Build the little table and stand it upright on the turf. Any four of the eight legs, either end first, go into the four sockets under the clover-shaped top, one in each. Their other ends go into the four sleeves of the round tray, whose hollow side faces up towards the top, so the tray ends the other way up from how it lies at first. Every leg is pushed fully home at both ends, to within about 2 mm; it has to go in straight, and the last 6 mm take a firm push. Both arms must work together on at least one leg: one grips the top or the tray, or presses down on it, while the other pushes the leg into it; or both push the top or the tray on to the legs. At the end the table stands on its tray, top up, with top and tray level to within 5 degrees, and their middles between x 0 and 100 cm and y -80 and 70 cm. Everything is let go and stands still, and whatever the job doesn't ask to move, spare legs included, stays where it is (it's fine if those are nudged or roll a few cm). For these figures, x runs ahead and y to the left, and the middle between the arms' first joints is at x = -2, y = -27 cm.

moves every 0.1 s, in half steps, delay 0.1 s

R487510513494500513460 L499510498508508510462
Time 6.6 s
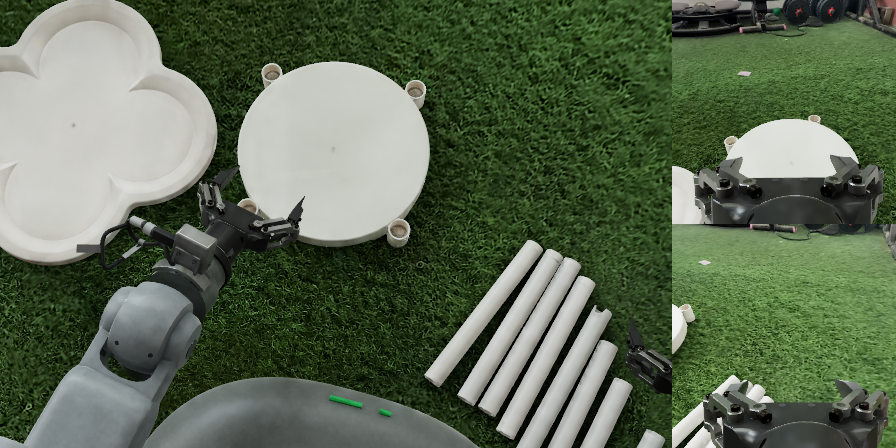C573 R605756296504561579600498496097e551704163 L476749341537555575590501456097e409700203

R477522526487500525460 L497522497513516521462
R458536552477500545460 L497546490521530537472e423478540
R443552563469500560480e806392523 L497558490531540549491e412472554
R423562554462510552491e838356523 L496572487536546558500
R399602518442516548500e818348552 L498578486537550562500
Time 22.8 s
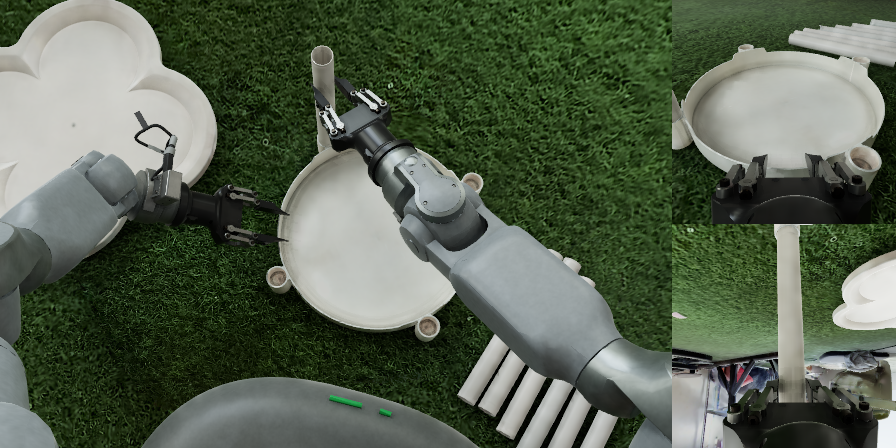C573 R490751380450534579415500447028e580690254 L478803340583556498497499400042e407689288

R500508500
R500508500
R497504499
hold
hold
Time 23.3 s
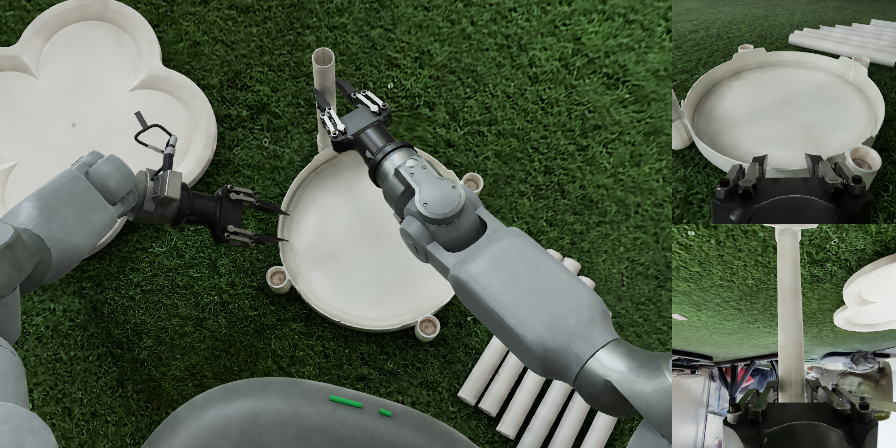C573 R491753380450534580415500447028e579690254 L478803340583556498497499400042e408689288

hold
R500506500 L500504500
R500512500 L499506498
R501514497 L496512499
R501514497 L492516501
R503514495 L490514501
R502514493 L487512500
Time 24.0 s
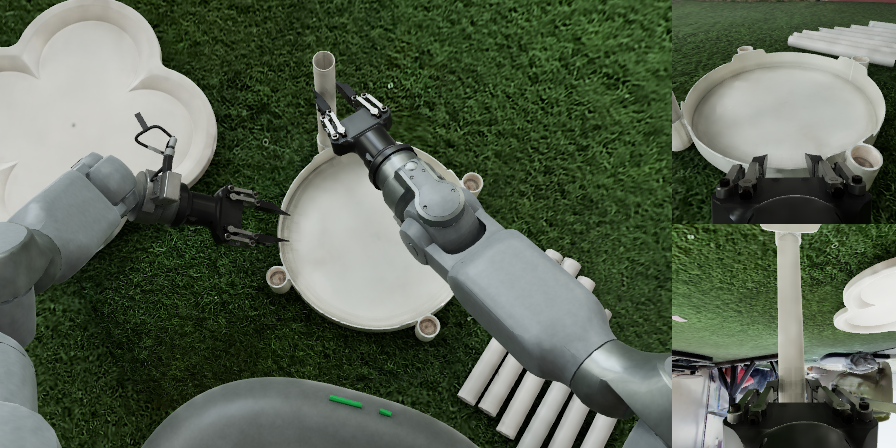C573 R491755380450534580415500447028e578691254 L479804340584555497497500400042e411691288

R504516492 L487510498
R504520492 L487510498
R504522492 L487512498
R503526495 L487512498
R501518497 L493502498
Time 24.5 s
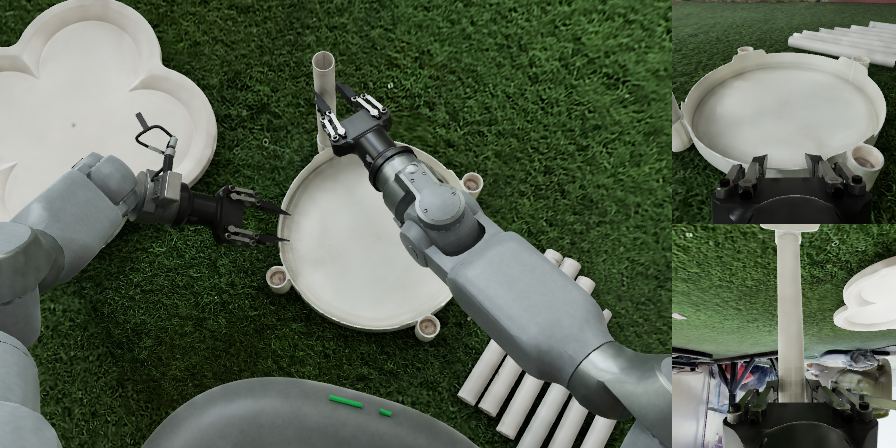C573 R491755380450532580415500447028e578691253 L479804340584554497497500400042e411691288

R497508499 L499494498
R499506498 L499494496e479500488
R499506498 L504498494e494506489
R501508497 L508498498
R501508497 L506498498
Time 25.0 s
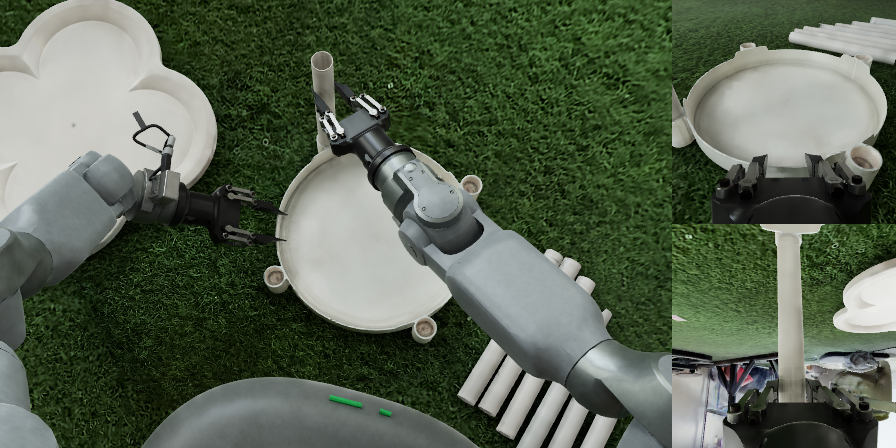C573 R490756380450533580415500447028e577691254 L477804340582557498497500400042e408690286

R501508497 L506498498
R501508497 L506498498
R501506497 L504498501
R501506497
R501506497
R501504497
R501504497
R501504497
hold
R503506495 L496508501
R504510492 L490516501
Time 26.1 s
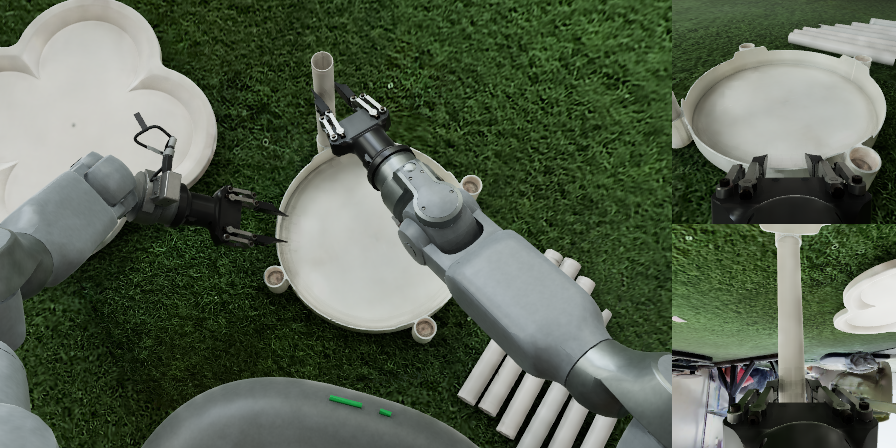C573 R490756380450534580415500447028e577691254 L478804340583556497497499400042e408691286

R504514492 L488514502
R502510493 L485510501
R504512492 L485508499
R504516492 L485508499
R502518493 L485510499
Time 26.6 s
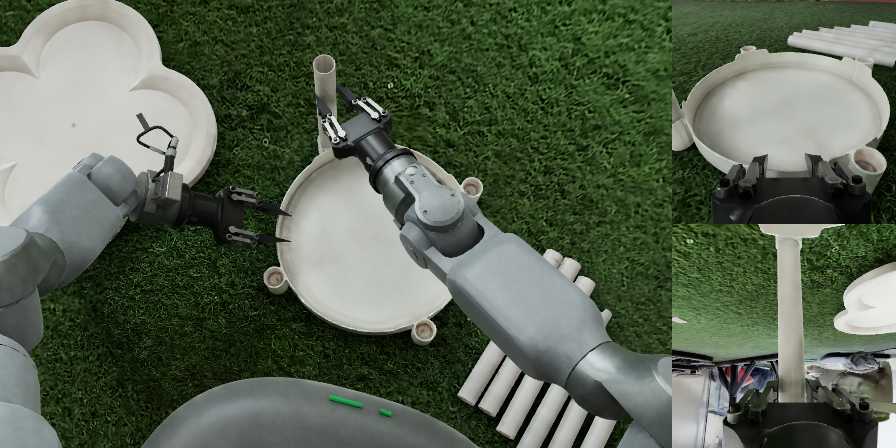C573 R491757380450533580415500447028e577692253 L479804340584555497497500400041e411692287

R503518495 L485510499
R499508498 L491500499
R497498503 L497492499
R498500501 L499494498
L504496494e497504490
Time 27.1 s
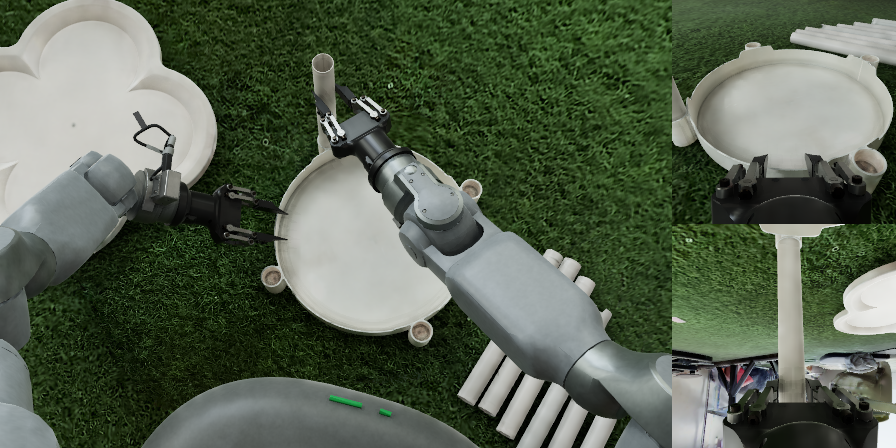C573 R490757380450534580415500447028e577692254 L478804341583556498498500400041e409691286

L504498494e501508491
L506498498
L506498498
L506498498
hold
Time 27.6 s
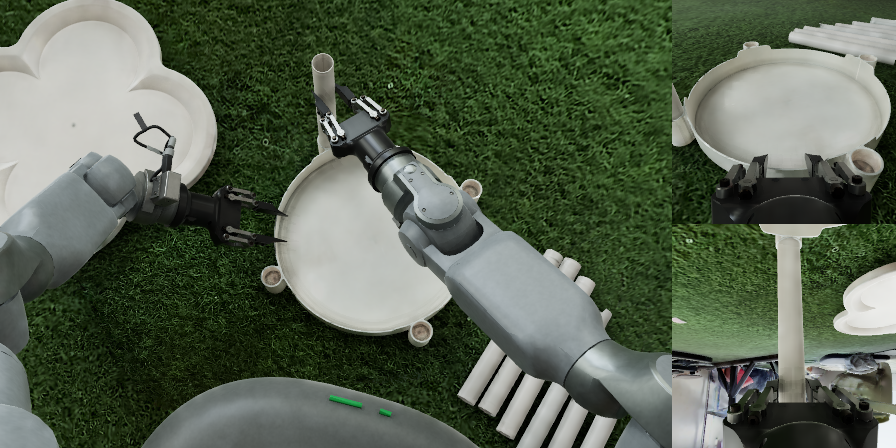C573 R490757380450534580415500447028e577691254 L478804340582556498498499400041e408691285

hold
hold
R500500500500500500528
R500500500500500500528
R500500500501500502524
R499484509503500503508
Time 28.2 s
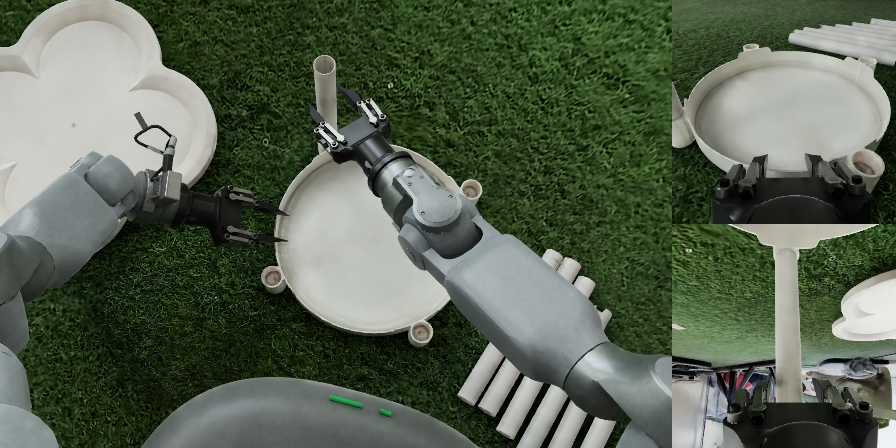C573 R490759378450536579416500446051e577692253 L478803340583556498497500400041e408691285

R501484510
R501488508
R499492504
R499496503
R509496482
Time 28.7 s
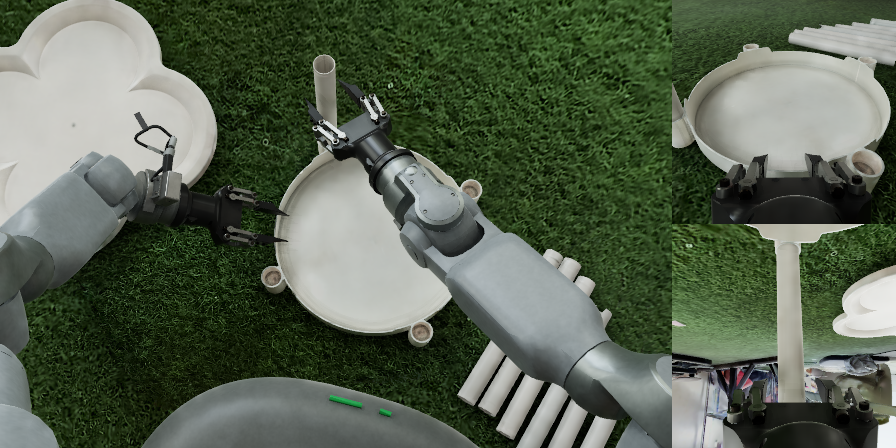C573 R491758379450534579415500447055e578692253 L478803340583556498497499400041e408691285

R522494463
R553496437495504504500
R575496419492508509500
R600494413485512518500
R611494415481516525500
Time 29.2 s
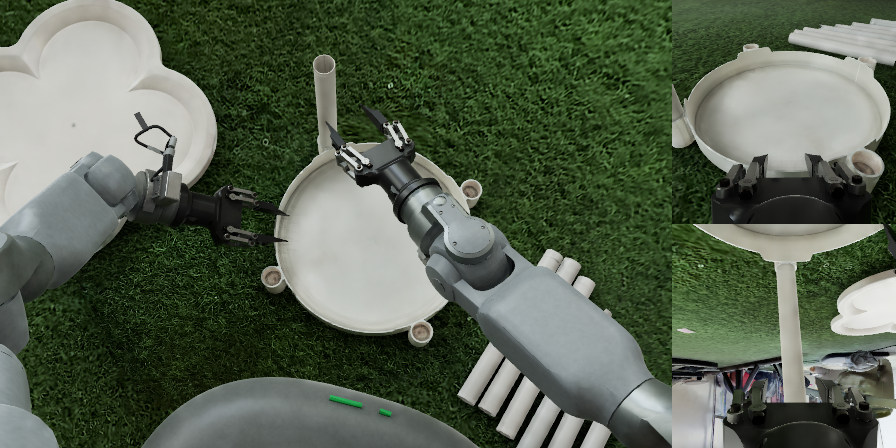C573 R501756367451535580414493450055e590691242 L478803340583556498497499400041e408691285

R620490421479518526500
R619492419479518526500
R619490419479518526500
R619492419479518526500
R617492420479518526500
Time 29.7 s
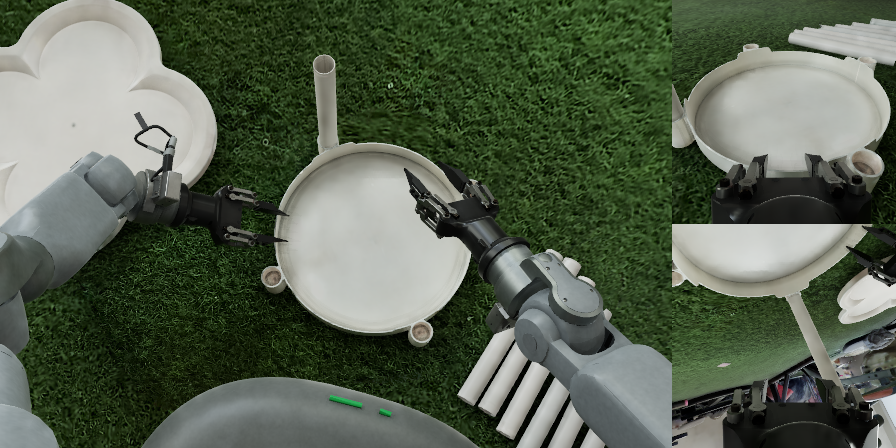C573 R529755347454539580413463468055e608684219 L478804340583556498497499400041e408691285

R619492419479518526500
R619492419479518526500
R621492419479518526500e537438412
R618494417477520526500e530436417
R621496419478522528500
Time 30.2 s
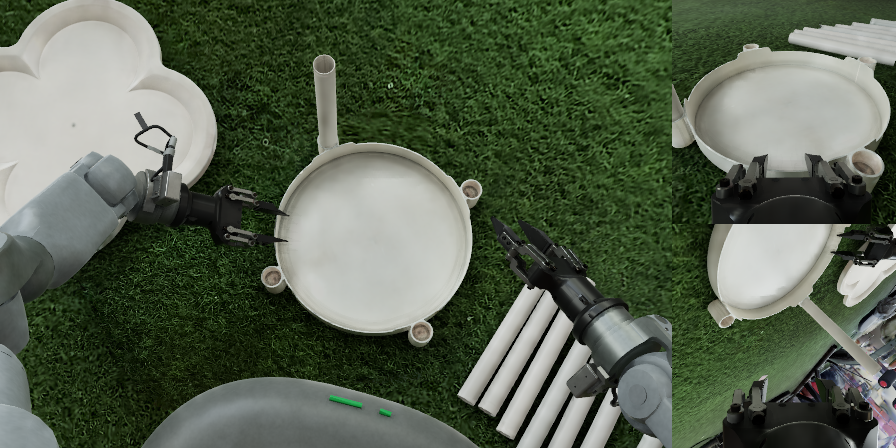C573 R556753326456542579423437491055e620670198 L478804340583556498497499400041e408691285

R614502419473530540486
R613516413468540550486
R589530423467548559490
R567538434465552562500
R535542447469554565500
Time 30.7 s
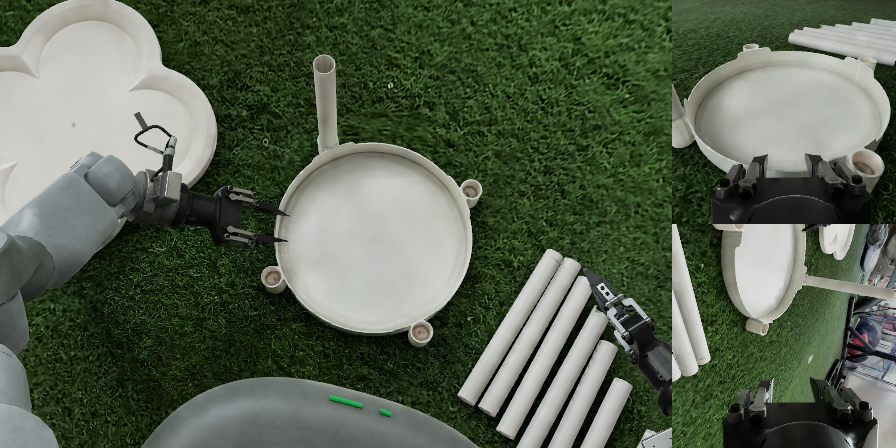C573 R581755307464545582464412532042e624657184 L478804340583556498497499400041e408691285

R519542456470556564500
R499546465472560562500
R486544471473564559500
R469544474474566557500
R459542478476568554500e465556469
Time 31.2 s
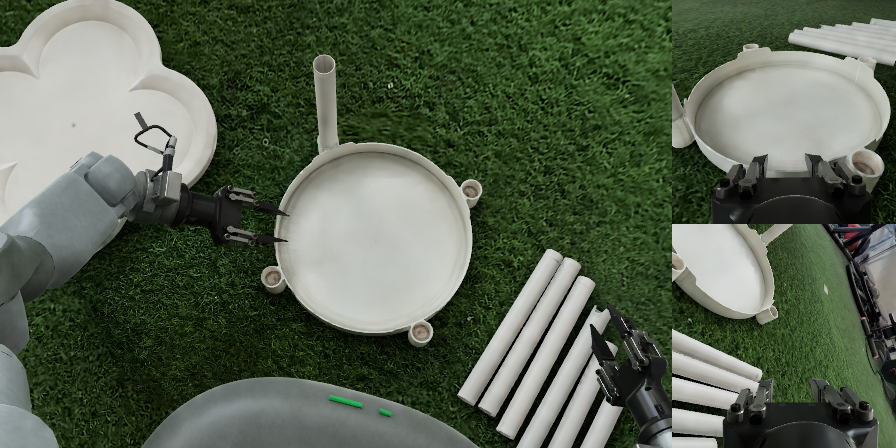C573 R586767298486552584539425553042e620660179 L478804340583556498497499400041e408691285

R445538486476572550500e448578469
R440534496478576547500
R430530504479578547500
R429536500477578545500
R427536501477578545500
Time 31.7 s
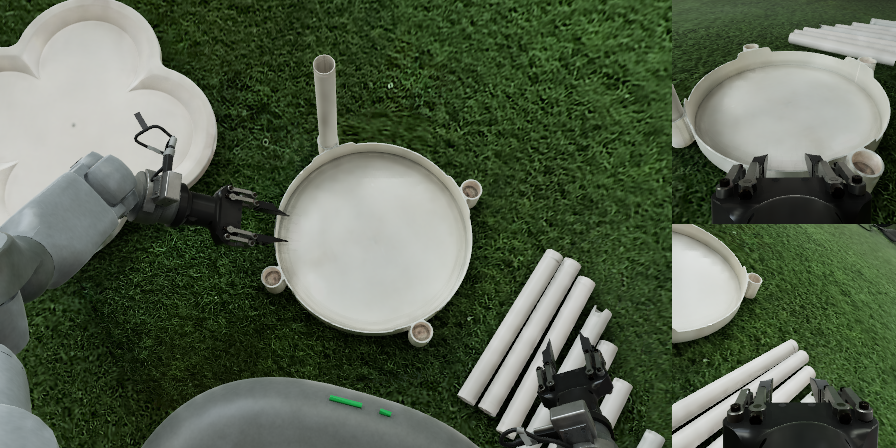C573 R576779293516571569591462519042e605680174 L478804340583556498497499400041e408691285

R430534504479580545500
R434536503478578543500
R437538501478574543500e352586537
R448540502484562535500e395556547
R462540506487550525500
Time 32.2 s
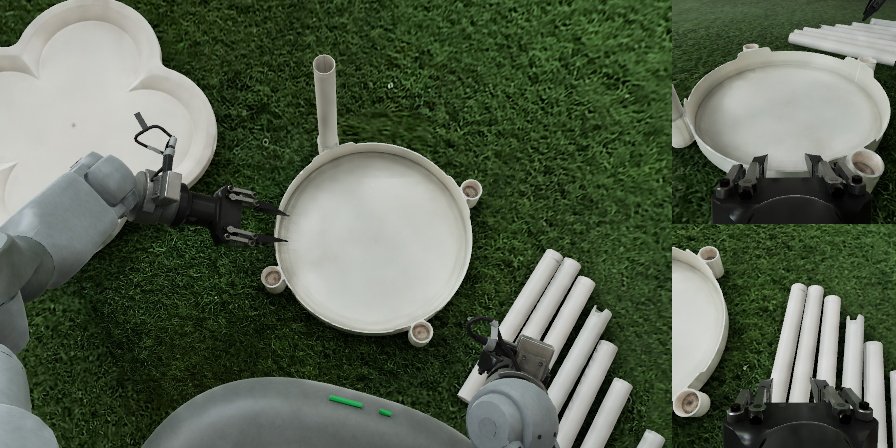C573 R561789291522590537591495459042e572706177 L478804340583556498497499400041e408691285

R479540499490528514500
R490534501497510505500e514502523
R500520500e533494512
R505508496
R499502496
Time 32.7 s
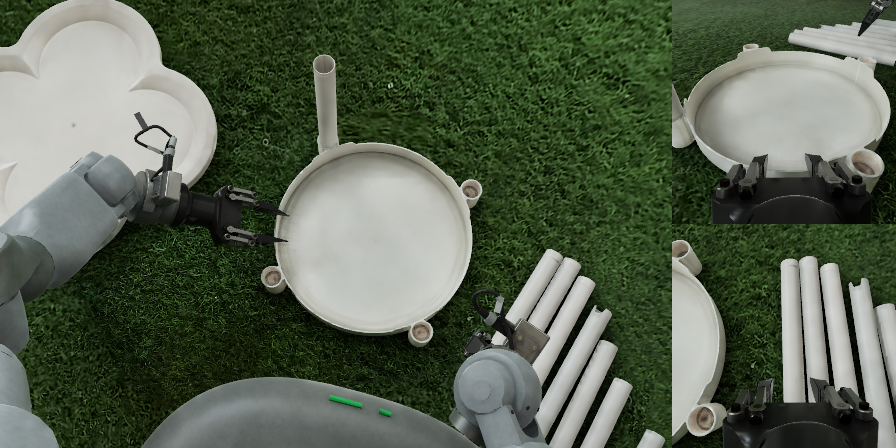C573 R557796291520593529583500444042e566710183 L478804340583556498497499400041e408691285

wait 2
R497520499
R499538498
R501548496e534496520
R501548497e540494525
R504542499
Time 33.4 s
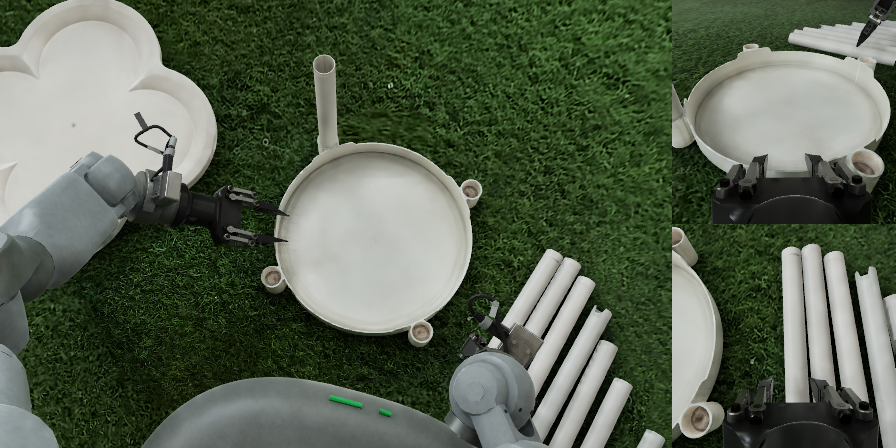C573 R557803292520593530583501444042e568709185 L478804340583556498497499400041e408691285

R499538496
R494530500
R490526503e511500520
R492514502499498503460e513498515
R500506500498498501460
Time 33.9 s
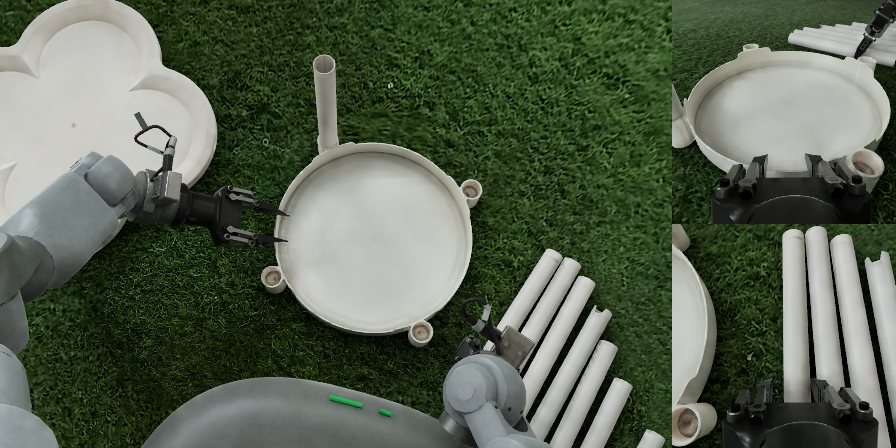C573 R556810292520594529583500444036e571709189 L478804340583556498497499400041e408691285

R502502499500500500470
R502502499500500500473
R502502499500500500473
R502502499500500500473
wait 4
R502478499501500497490
R502456499503500497490
R500416506508492493490
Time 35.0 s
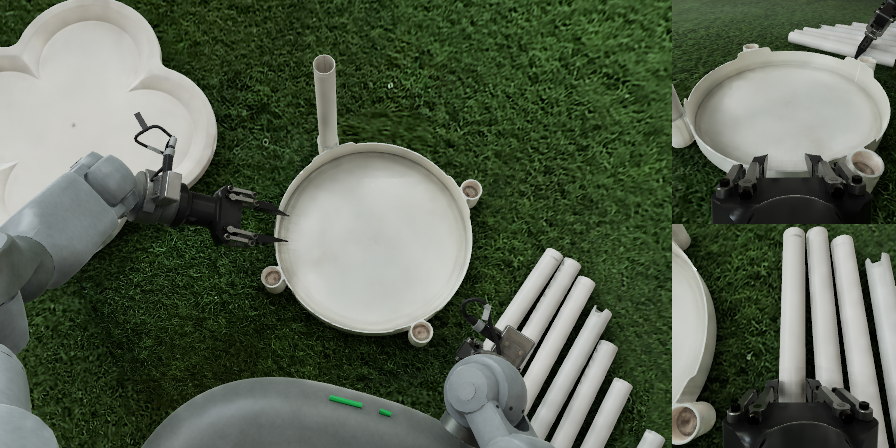C573 R556809291520593529583499445028e573708189 L478804340583556498497499400041e408691285

R499388511513482489490
R500396521520450479490e589456484
R502418527521424468490e624434500
R508436518519414462490
R506440519519414462490
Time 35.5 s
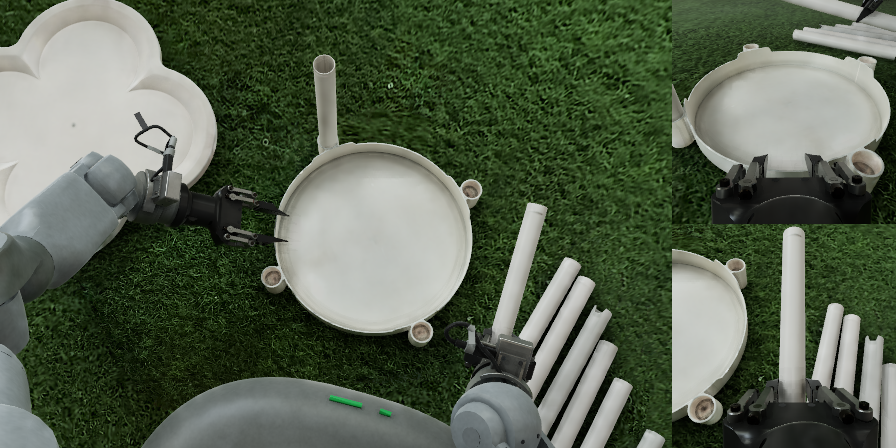C573 R557787297521584551597489480028e590699186 L478804340583556498497499400041e408691285

R507442515519414462490
R509442514519414462490
R513444513517414463490
R513444513517416461490
R509444516519418460490
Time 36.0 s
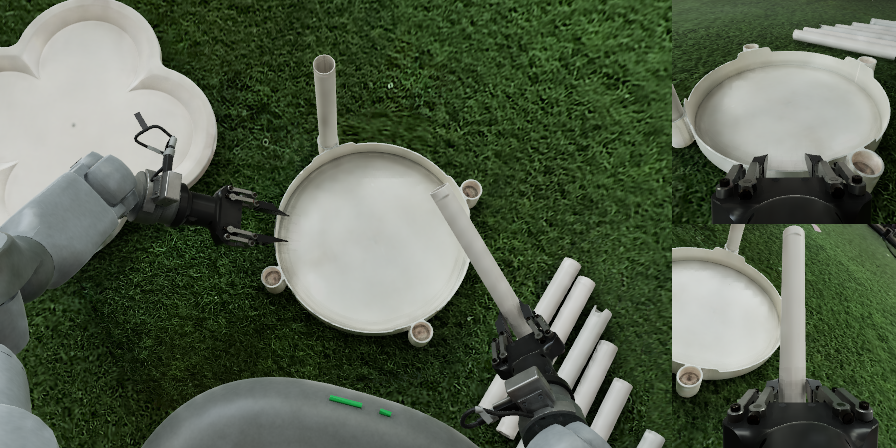C573 R558771304495568573576455547028e615676191 L478804340583556498497499400041e408691285

R501446515519418460490
R491448518519420456490
R485450519521422453490
R466450524522424453490
R456450527524426452490
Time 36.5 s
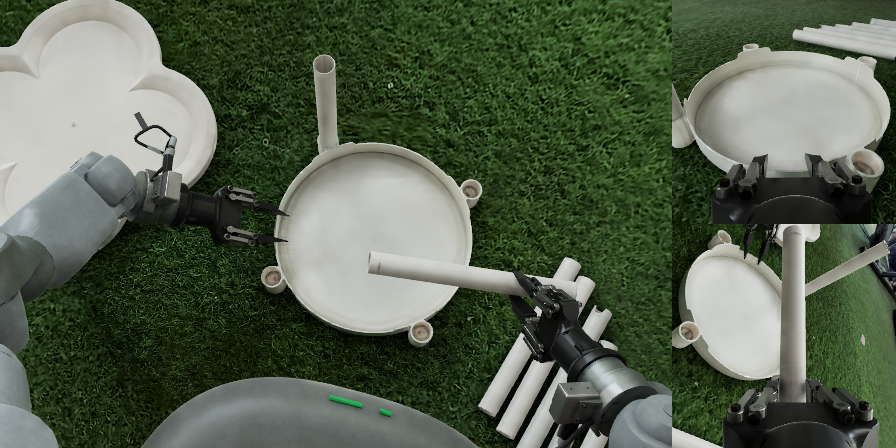C573 R555757309466562570505426567028e625659196 L478804340583556498497499400041e408691285

R437450527524428450490e502500531
R425448529526428450490e498512539
R403446532533430452490
R395448534539432452490
R369464517544434454490
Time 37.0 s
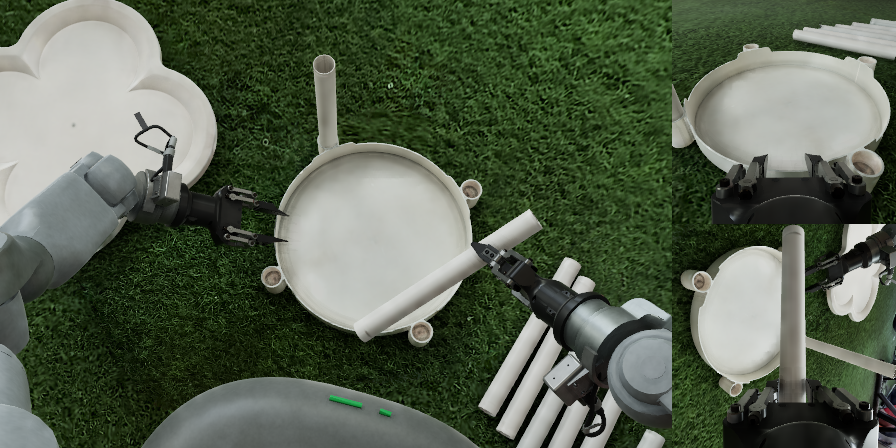C573 R540746317455566560434430528028e625659206 L478804340583556498497499400041e408691285

R356472511549438457490
R344484500550444465490
R341490497552450473490
R344500492551454477490e446570555
R346506491550456478490e440572555
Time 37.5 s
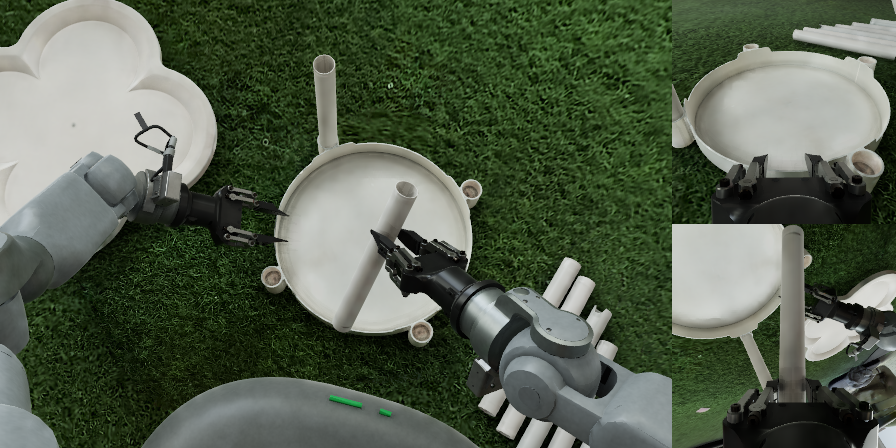C573 R507741321448555565415463463028e618669223 L478804340583556498497499400041e408691285

R359506493546462481490
R366504495545464483490
R393512493536470486490
R414514494526476489490
R441518500517486493490
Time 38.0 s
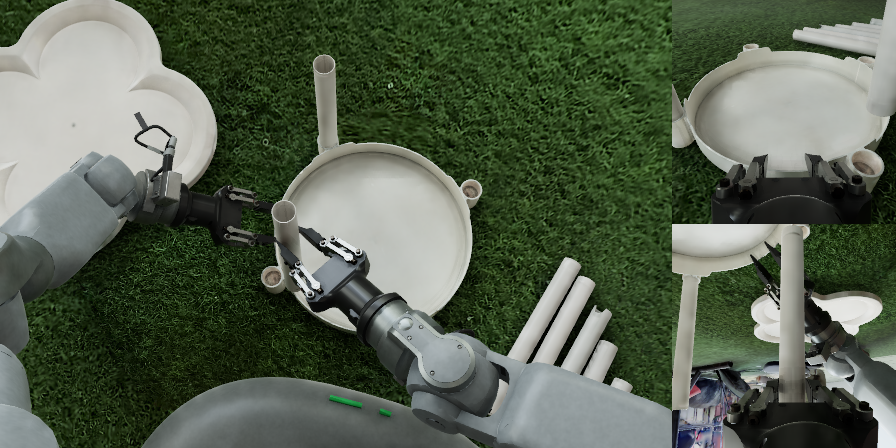C573 R478742321436539566428498431028e604682236 L478804340583556498497499400041e408691285

R456522502511490496490
R472524503506494498490
R482528502
R487514498
R492504494
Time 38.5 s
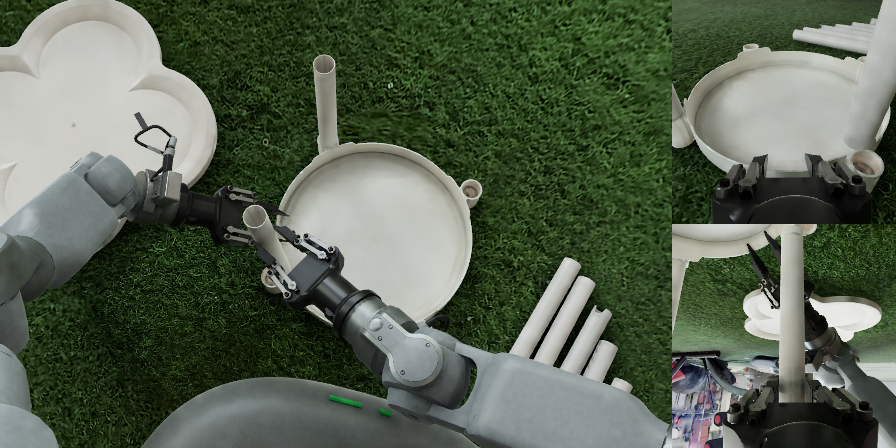C573 R471748323434536565432506427028e598685241 L478804340583556498497499400041e408691285

R494498494
R494498494
R494498494
R494498494
R494498496
R497500497
hold
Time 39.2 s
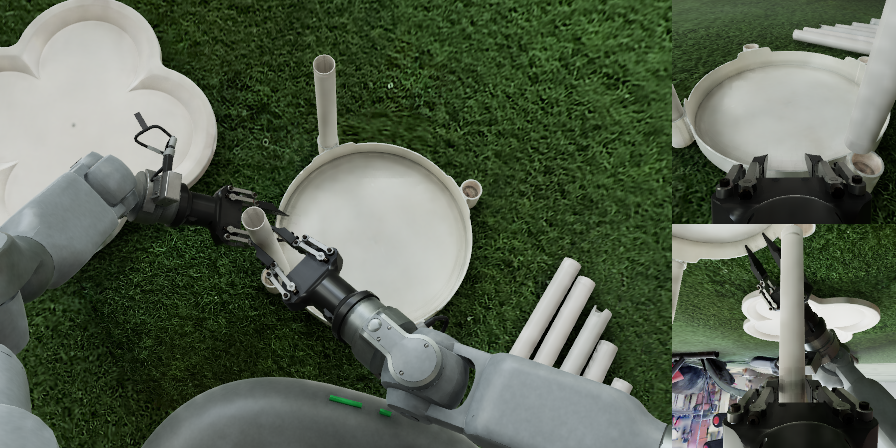C573 R470748323433536565432506427028e598685241 L478804340583556498497499400041e407691285

hold
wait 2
R496480499499502503490 L500484500
R492462501 L500470500
R489476506 L497476518502498499500
R492500509501500497490 L501490529501494497500
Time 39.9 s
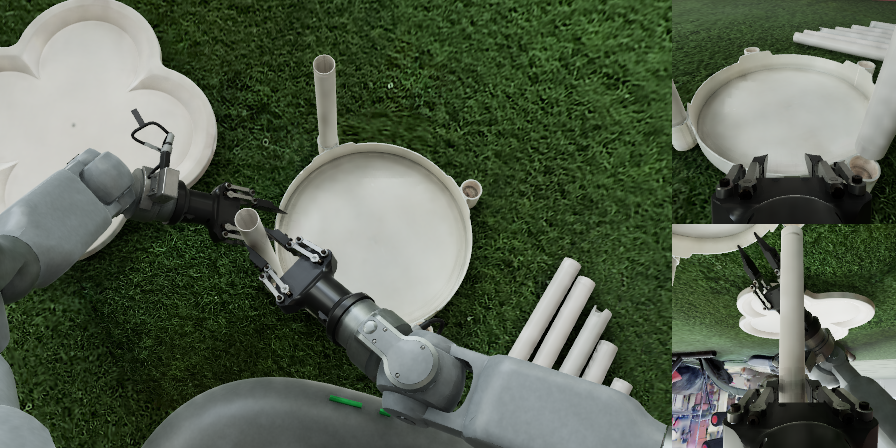C573 R468745322432536564432504427028e598685241 L477801340582557498498499400041e404690285

R498522507 L502502539500490500500
R499526504 L502508539500490500500
R503520503 L508512525500494500500
R502508499 L510516511
L504510505
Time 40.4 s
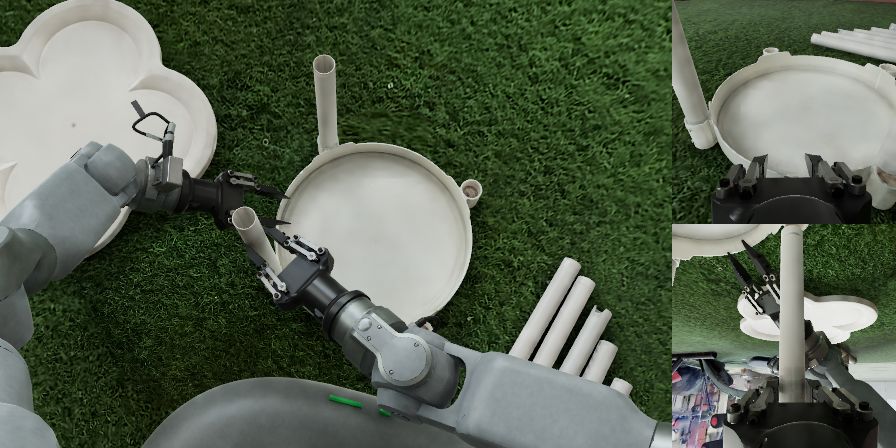C573 R467748323433537565432505427028e596686242 L479802347583556502503499400041e409691286

L499504504
L497500503
Le498504492
hold
hold
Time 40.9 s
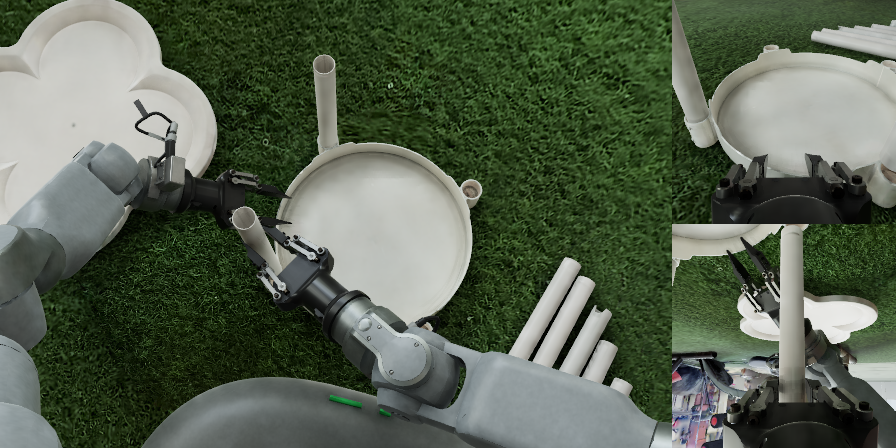C573 R467748323433537565432505427028e596686242 L479802347583556502503500400041e412692287

hold
hold
hold
hold
hold
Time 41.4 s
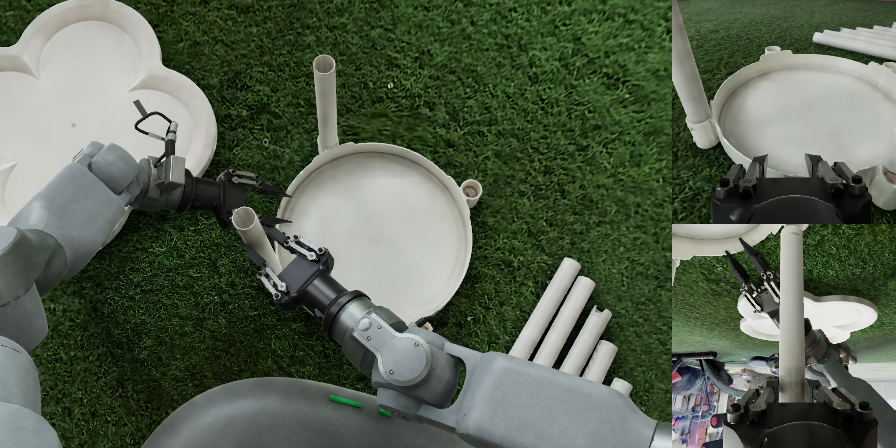C573 R467748323433537565432505427028e596686242 L480802348583556503504500400041e412692286

hold
R497486503496500501490
R494472506492502501490
R492488509
R494514508502498499490
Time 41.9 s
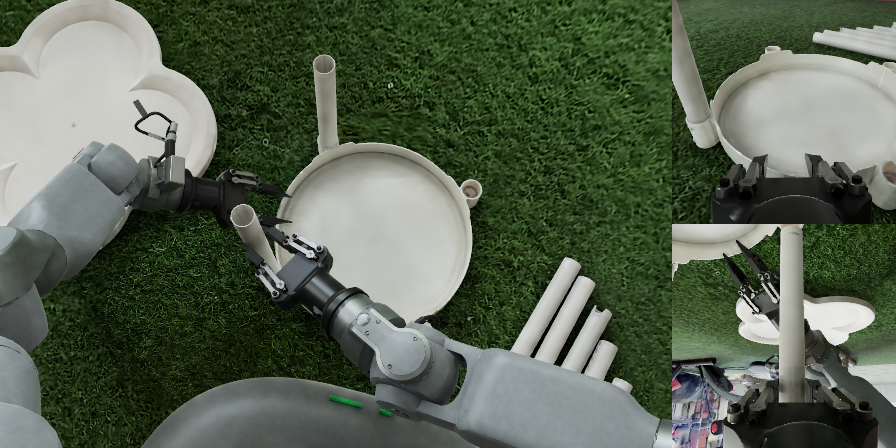C573 R467746323433539564432503427028e596686242 L480802348583556503504500400041e412692286

R499534503
R500532500
R497516499
R498506501
hold
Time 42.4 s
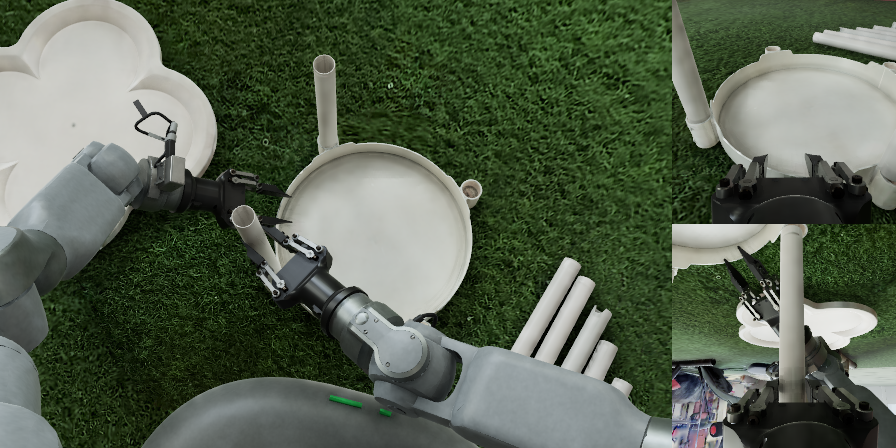C573 R467751324433539563432504427028e595687243 L479802348583556503504500400041e412692286

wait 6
R505506496499500503490
R510514492499500504490
R511520494
R507520496
R505518496
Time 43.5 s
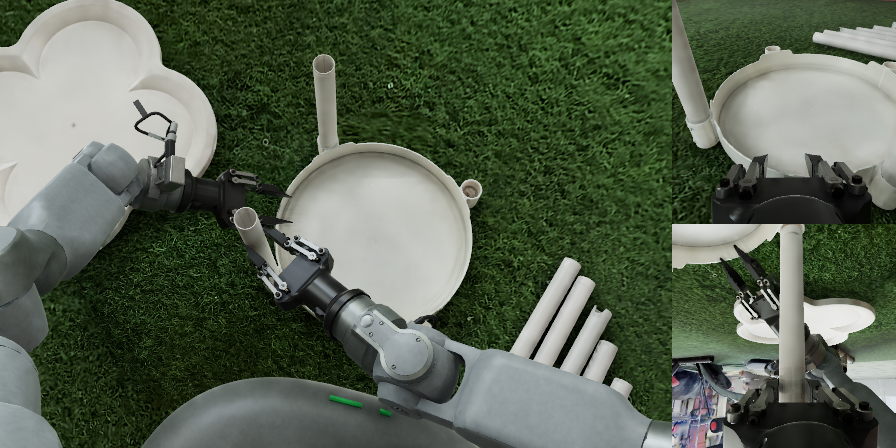C573 R467751323432536563432502426028e595687242 L479802348583556503504500400041e412692286

R505516496
R507516496
R507516496
R507516496
R507516496
R507516496
R507514496
R507514496
R505514496
R505514496
R507514496
R507514496
R507514496
R507514496
R507514496
R505504496
R505494496
R506488494501502502490
